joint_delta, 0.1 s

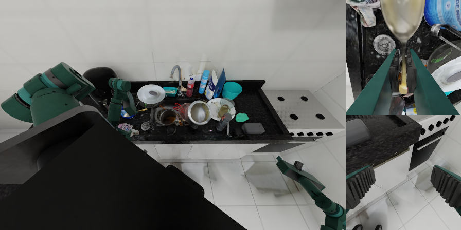R joints -102 79 115 -98 25 43 -12, 562 -455 99, 75 2 -66, 2 -100 -1, 80. L joints 75 91 -117 -118 6 124 -128, 293 551 167, 13 -1 -99, 61 79 8, 11. Torso joints 186. Base. Head 34 56. Camera 50 45 846, 46 32 -83, 56 -83 -1

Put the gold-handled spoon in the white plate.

L453479513542492501513489 B500500500 E499500
